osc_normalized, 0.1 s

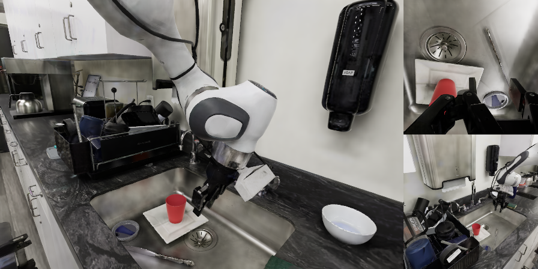R 563 -127 51, -8 34 -94, -99 -11 4, 44. Camera 206 -458 399, 69 67 -28, 71 -71 4

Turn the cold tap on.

[0.038, -0.032, 0.061, 0.001, -0.017, -0.107, 0.00]
